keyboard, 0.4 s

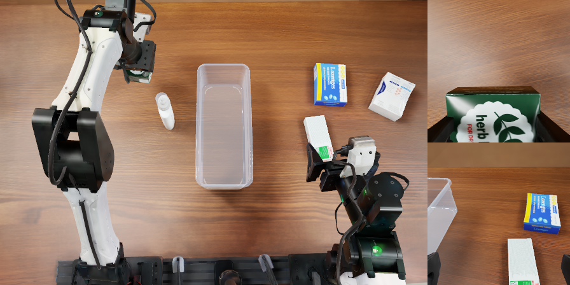R 253 741 228, -16 35 92, 99 7 15, 95. L -186 796 460, 4 97 26, 99 0 -16, 55. Camera 911, 0 95 30, 100 0 0

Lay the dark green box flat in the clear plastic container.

R> d3 f10 w5 k8 l2 x4 L> d22 r41 s24 e11 x4
